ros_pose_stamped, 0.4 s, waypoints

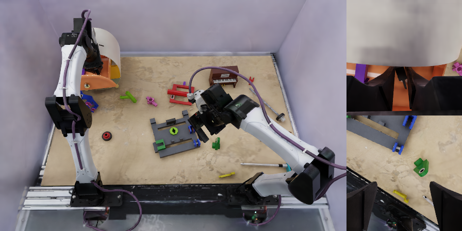R 212 -127 180, 30 27 -91, 65 -76 -1, 84. L 495 335 199, 46 11 -88, 24 -97 0, 20. Camera -162 13 966, 49 -1 -87, -1 -100 0
right_pose: {position: {x: 0.2123, y: -0.1268, z: 0.1801}, orientation: {x: -0.917, y: -0.340, z: -0.193, w: 0.076}}
right_gripper: {position: 0.0840}
left_pose: {position: {x: 0.4955, y: 0.3348, z: 0.1987}, orientation: {x: -0.962, y: -0.120, z: -0.242, w: 0.028}}
left_gripper: {position: 0.0197}

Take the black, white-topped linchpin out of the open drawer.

right_pose: {position: {x: 0.2121, y: -0.1269, z: 0.1801}, orientation: {x: -0.918, y: -0.339, z: -0.192, w: 0.076}}
right_gripper: {position: 0.0833}
left_pose: {position: {x: 0.4968, y: 0.3334, z: 0.1983}, orientation: {x: -0.963, y: -0.121, z: -0.241, w: 0.026}}
left_gripper: {position: 0.0000}
